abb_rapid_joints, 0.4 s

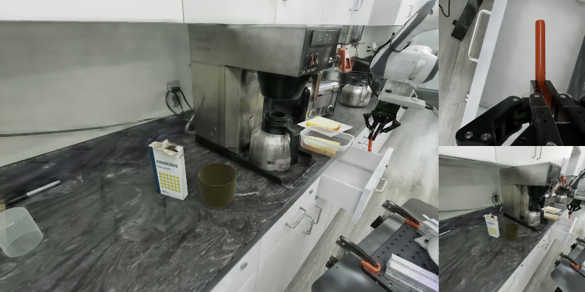R joints -26 16 -18 -128 22 131 -1, 388 -318 39, 2 27 -96, 86 49 15, 11. Camera 53 634 438, 75 -46 -48, -53 -85 -1
MoveAbsJ [-26.0,16.1,-18.0,-127.5,21.7,130.9,-1.4], vmax, fine, tool0;
g_MoveTo 10.6;

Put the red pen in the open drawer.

MoveAbsJ [-28.2,24.2,-14.7,-126.2,26.9,137.2,-11.5], vmax, fine, tool0;
g_MoveTo 0.0;
